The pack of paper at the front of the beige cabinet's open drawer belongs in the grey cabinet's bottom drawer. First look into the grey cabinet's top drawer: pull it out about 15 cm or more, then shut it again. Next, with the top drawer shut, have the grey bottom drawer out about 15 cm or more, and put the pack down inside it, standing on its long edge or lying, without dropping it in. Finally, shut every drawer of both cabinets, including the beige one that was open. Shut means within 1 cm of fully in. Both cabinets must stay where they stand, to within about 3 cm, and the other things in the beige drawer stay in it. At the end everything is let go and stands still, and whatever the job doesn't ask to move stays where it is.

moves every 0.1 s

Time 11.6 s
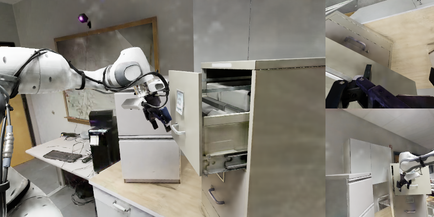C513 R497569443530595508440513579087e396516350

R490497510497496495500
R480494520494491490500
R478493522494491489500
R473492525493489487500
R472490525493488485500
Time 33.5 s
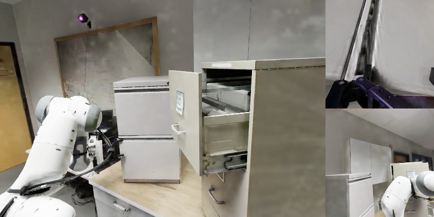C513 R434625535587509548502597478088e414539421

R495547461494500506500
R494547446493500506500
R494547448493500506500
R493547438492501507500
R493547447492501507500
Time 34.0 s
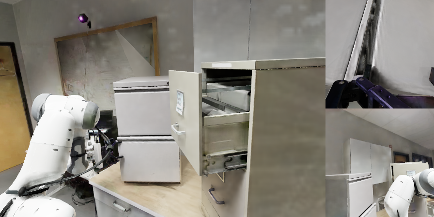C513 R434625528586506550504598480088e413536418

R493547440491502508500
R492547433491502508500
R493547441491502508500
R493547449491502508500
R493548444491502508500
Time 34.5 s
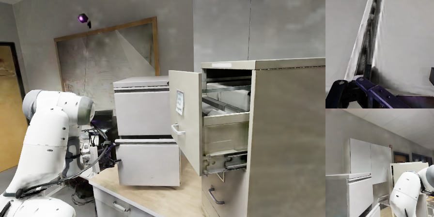C513 R433625517586506550505598480088e410531412

R492548437491502508500
R493548443491502508500
R492548435491502508500
R493548446491502508500
R494548453491502508500
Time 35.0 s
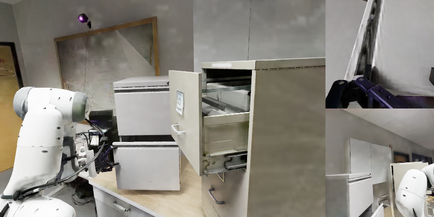C513 R432624507586506550505598480088e408527407

R493548447491502508500
R492548439491502509500
R493548443491502509500
R492548436491502509500
R493548446491502508500
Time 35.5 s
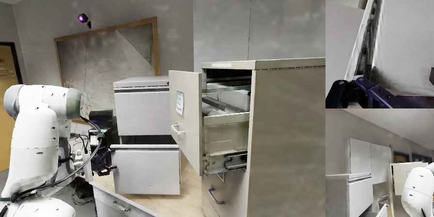C513 R431624497587506550505598480088e406524402

R494548454491501509500
R493548448491501509500
R492548439490502509500
R493548444490502509500
R492548439490502509500
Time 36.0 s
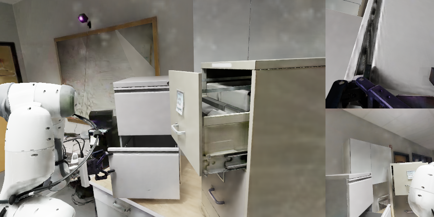C513 R430624488587505550505598481088e403522396

R493548446490501509500
R493549445490501509500
R493549447490501510500
R493549448490501510500
R493549451490501510500
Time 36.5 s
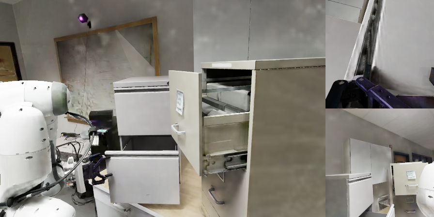C513 R430624478587504550506598481088e401519390

R493549454490501510500
R493549458490501510500
R493549461490502511500
R493549463490502511500
R494549463490502511500
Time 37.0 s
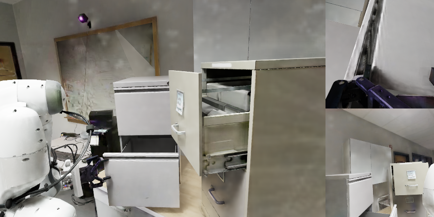C513 R429624473587503549507598481088e399518387

R494549464490501511500
R494549466490501511500
R494549469490501511500
R494549471490501511500
R494549473490502511500
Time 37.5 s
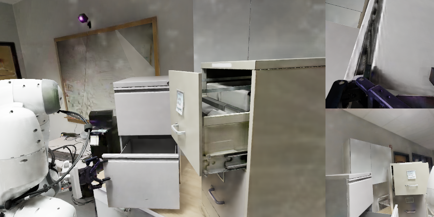C513 R429624470587504550507598481088e398518384

R495549474490502511500
R495549474490502511500
R495549474490502511500
R495549474490502511500
R495549474490502511500
R495526482490502511500
R496502490490502511500
R486496485490501510500
R478491480491500507500
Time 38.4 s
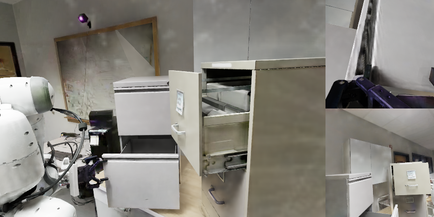C513 R427624469587513548498597477087e395516376

R471485472494499503500
R468480466496500500500
R473480468497500499500
R484465465496503500500
R496451463495507502500
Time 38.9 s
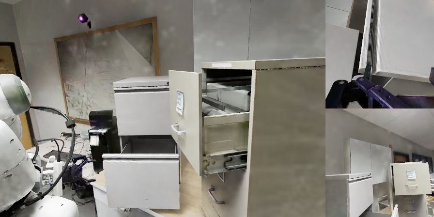C513 R416618459587517546495596473087e391517357

R512436465495510505500
R523427469495511507500
R534426474495512508500
R540429477494513509500
R544434479494513510500
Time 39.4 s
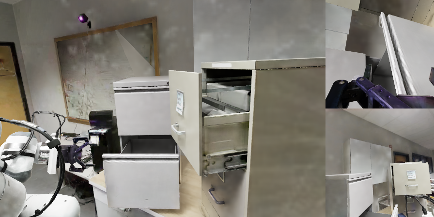C513 R425593451592526531483594471087e393523328

R544437481493514510500
R544437483493515510500
R545436483492516510500
R545436485492517510500
R545437486491517510500
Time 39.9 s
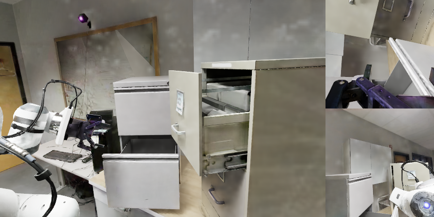C513 R441570446592537514468590472087e395528320

R545438487491517511500
R544439488491517511500
R544439490491517511500
R543440492491517512500
R543441494490517512500
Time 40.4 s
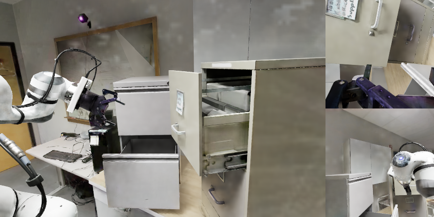C513 R459546440588546493453585475087e393525326

R543441495490516513500
R543442496491516514500
R543442497491516514500
R545443496492515515500
R546444497492514516500
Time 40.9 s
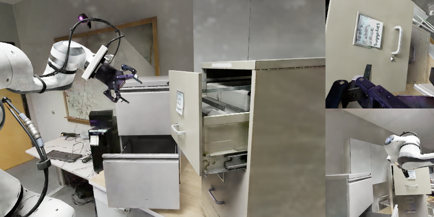C513 R476524435579555473440577480087e395518342

R549447496492513517500
R551449496493512518500
R549459496494509519500
R546469497495507518500
R543476498496505518500
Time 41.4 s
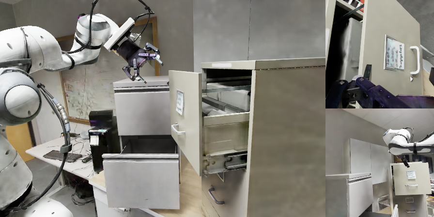C513 R495508430565564459426566485087e404515361

R529484501497503514500
R528488498498500515500
R529491494499498516500
R535490487500497518500
R527492490500498514500
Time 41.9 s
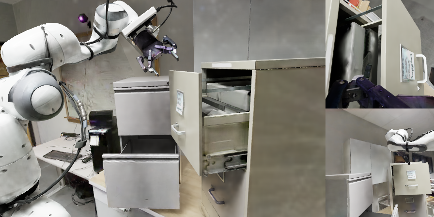C513 R508504425555571456418555485087e412515373

R527503490500498516500
R524513493500497517500
R524518492500497518500
R519514494500497514500
R510515495499497513500
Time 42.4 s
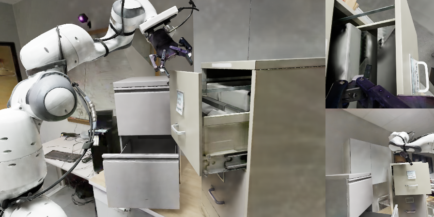C513 R517508420544578455410542485087e419517379

R501515498499497513500
R496516498500497513500
R496514498500497511500
R497512498500497510500
R497511497500497509500
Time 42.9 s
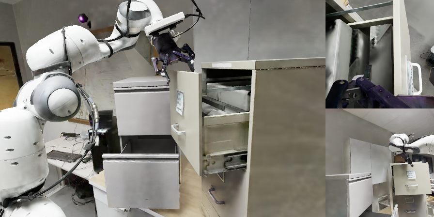C513 R517513418536581454407533484087e421518381

R497511498500497509500
R497511497500497509500
R497512497500497509500
R498510498501498507500
R498507499501498506500
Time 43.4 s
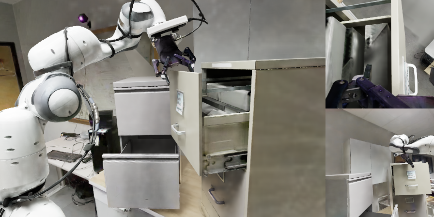C513 R516515417532582453405528484087e422518381

R498505500501498505500
R498504501501497505500
R498504501501497505500
R498504501501497505500
R499503500500498504500
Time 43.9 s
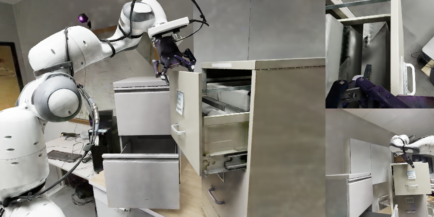C513 R516516417530584454405525483087e422518381

hold
R500499502
R500499503
R500498503
hold
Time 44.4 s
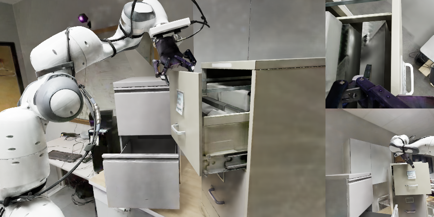C513 R516517417529584454404523482087e423519382

hold
hold
hold
hold
hold
R489501498500500501500
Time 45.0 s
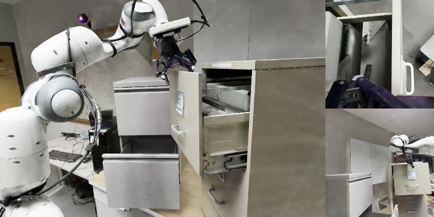C513 R516516417529584454404523482087e423519382

R479501497500499504500
R477500496500499504500
R478499496
R482499495
R483500496
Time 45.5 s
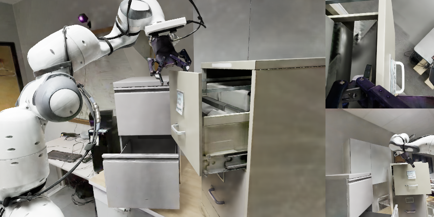C513 R510516417526585455404520482087e422518381

R483502495500499501500
R482503495
R475503494499500502500
R468503492499500503500
R453502490499500504500
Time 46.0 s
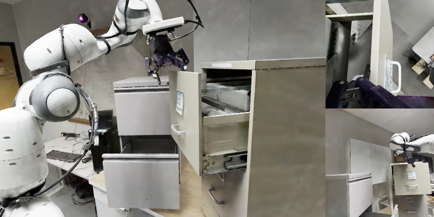C513 R508516416526585455404519481087e420518380

R439502487499500506500
R433502486500500506500
R424502485500501505500
R421503484501502504500
R426503485
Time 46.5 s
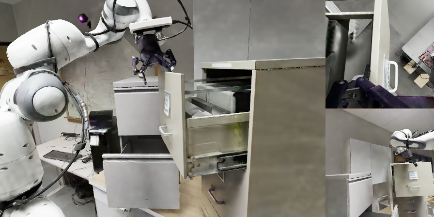C513 R495515414522586455403514480087e414516374

R426503485
R429504485
R434504486
R447504489
R453504490
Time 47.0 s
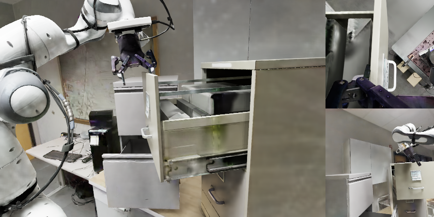C513 R478515411520587455403512480087e407515366

R459505491501501499500
R462505491
R465505492
R466505492
R467505492
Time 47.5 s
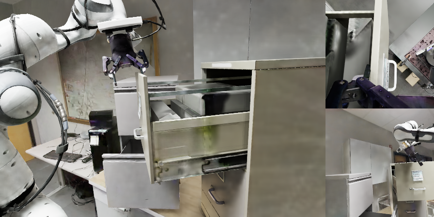C513 R472515409521587455403513479087e404515362

R468505492
R468505493
R468505493
R471505493
R474505494
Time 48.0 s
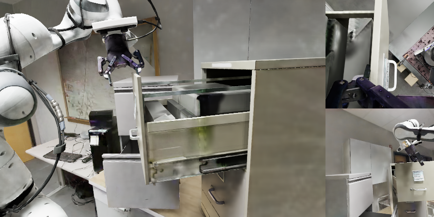C513 R469515409521587455403513479087e402515360

R476505494
R478505495
R479505495
R480505495
R480505495
R480505495
R480505495
R494491499502502498500
R508476503502502496500
R522458507503502493500
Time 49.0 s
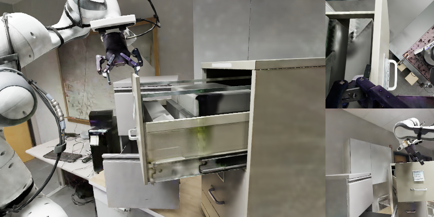C513 R469512409522587457403515480087e403515361

R537445511502501490500
R547456515501501490482
R552471519501501490482
R553484520501502490484
R544490515501502492494
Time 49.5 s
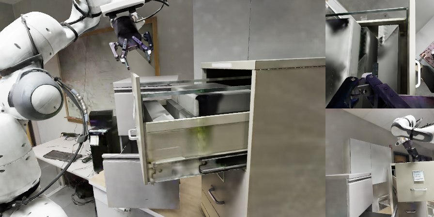C513 R483500413531585458405526481069e411515374

R543500512502501495500
R543508511502499498500
R544513510502499500500
R536526509501499507500
R528535507499499513500
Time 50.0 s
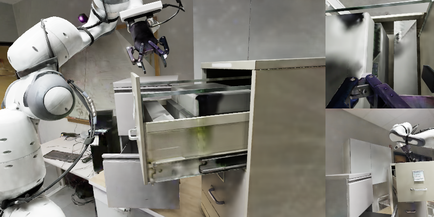C513 R495506416528586458404522482069e417517379

R521532506499499512500
R513534504499499514500
R505532502499499515500
R499530500499500516500
R498521499500500511500
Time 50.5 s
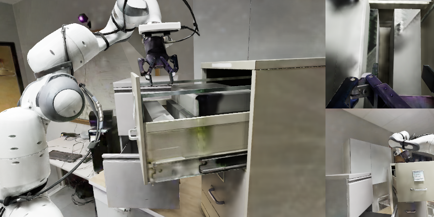C513 R499519418511589456402503481069e423519383

R497517498499500510500
R496515498499500509500
R495514498499500509500
R497513498499500508500
R498510498499501506500
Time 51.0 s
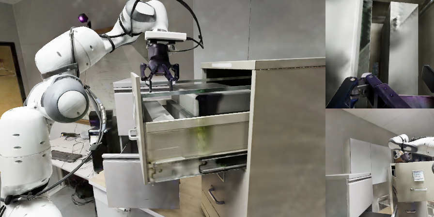C513 R497524418501589455402491480069e426520384

R497509498499501505500
R496508498500501505500
R496508498500500505500
R496508498499500505500
R497506497499501503500
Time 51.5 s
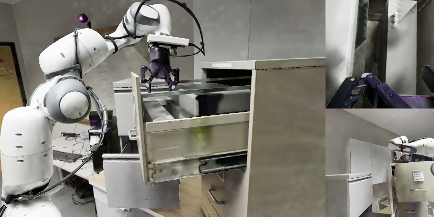C513 R496527418496589454403485480069e427520385

R498505498
R499503498
R499502498
R499501497
R499501497
R499501498
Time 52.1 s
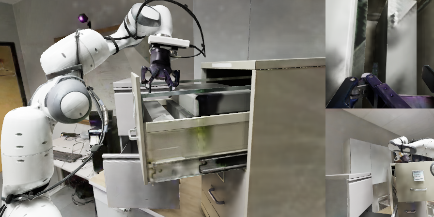C513 R496528417494589454403484481069e427521385

R498501499
R498501500
R498501500
R498501500
R498500500
hold
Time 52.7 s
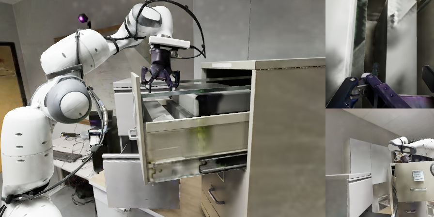C513 R496528417494588454403483481069e427521385

hold
hold
hold
hold
hold
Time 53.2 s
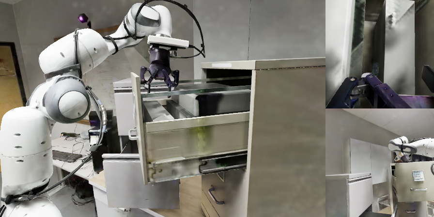C513 R495528417494588454403484481069e426520385

R502501501
R502500501
R502500501
R502500501
R502500501
R502500501
R502500501
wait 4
R494508498500500500507
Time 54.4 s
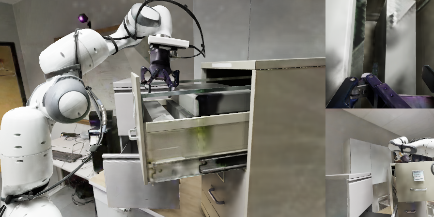C513 R496528417494589454403484481070e426520384

R488517495500500500507
R486526495500500500506
R485532494
R487535494
R489538494
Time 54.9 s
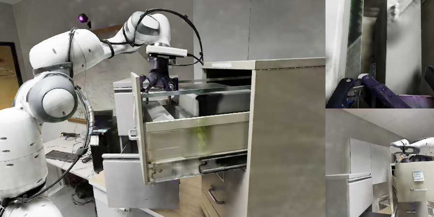C513 R494536417495589454403485482077e420517378

R491535495501500499500
R492532495501500497500
R493527495501500496491
R494526496501500495491
R497519498501500495492
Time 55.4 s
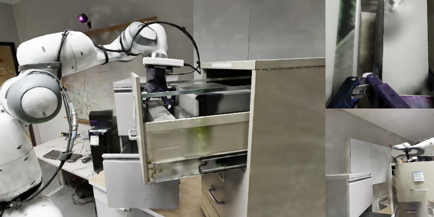C513 R492545416498589455402488482068e414515371

R499513499501499495500
R499507499501499496460
R500505499500499497460
R499503499499499498460
R498504498499500499460
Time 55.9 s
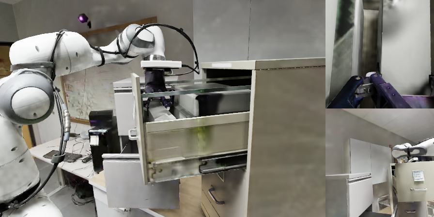C513 R493546416501590457402493481059e412515368

R498504498498500500460
R498504497498500500460
R498505497498500500460
R498505497498500500460
R498505497498500500460
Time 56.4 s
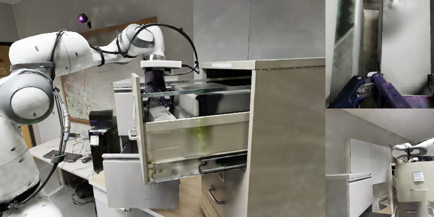C513 R493546416502590457402493481056e412515369

R498505497
R498505497
R498505497
R498505497
R499498498
R501491498
R503473498498500499490
R504456499498500498490
R505433499499500496490
R505412498499499494490
R504421498500498495490
R502417498501498490490
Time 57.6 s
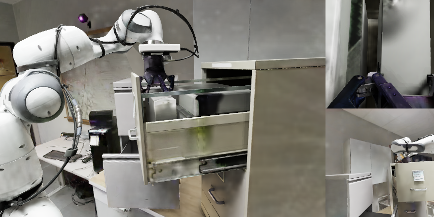C513 R494532417506590457402498482056e415516373

R500416498502498486490
R499420498502499483490
R495427497503499482490
R494435497503499483490
R495440495503499483490
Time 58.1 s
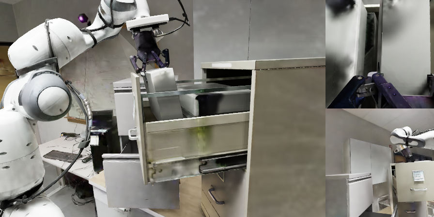C513 R494512417523589460403516481056e416516376

R494442494503500481490
R493442493504500480490
R492441493505500478490
R493439493506500476490
R495438494506499476490
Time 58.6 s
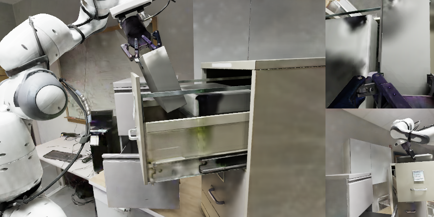C513 R490498417540584462408535482056e412516375

R497439494506499476490
R499440494506499476490
R501440494505499476490
R502451495504499481490
R503462495503499486490
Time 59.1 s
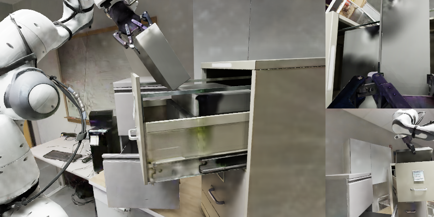C513 R488485416555576466417553484055e408515372

R505471496502500490490
R507475496501500492490
R507476496501500492490
R507476497501499492490
R506479498501499493490
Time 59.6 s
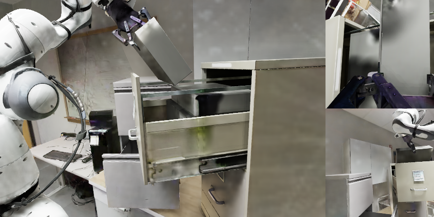C513 R489482416559573466420558485056e408515371

R504484498501499496490
R502490498
R502495499
R502499501
R502502502
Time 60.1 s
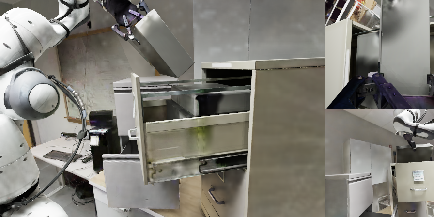C513 R489478415562572468422561485056e408515372

R502503502
R501502500
hold
R498500497
R498500496
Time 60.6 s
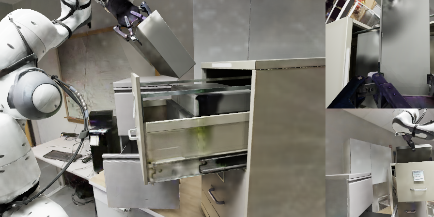C513 R490478416561572467422560484056e409515373

R498501496
R498501497
R498501498
R498501499
hold
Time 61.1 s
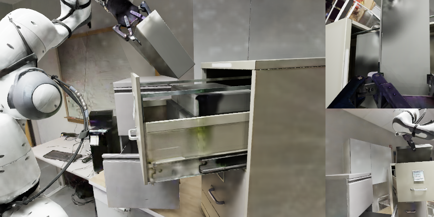C513 R490478415561572467421560485056e409515373

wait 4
R495497513500493499490
R491494528500486499490
R490494532501484499490
R489492542502480498490
R489491547503478498490
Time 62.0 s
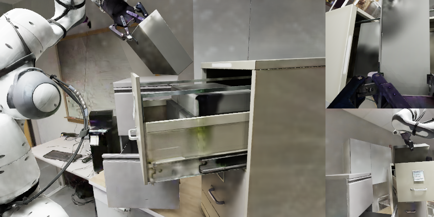C513 R486477423565571475424560473056e407515373

R491492543503480498490
R490493546503479498490
R489493548503478499490
R490494544503480499490
R489495547503480499490
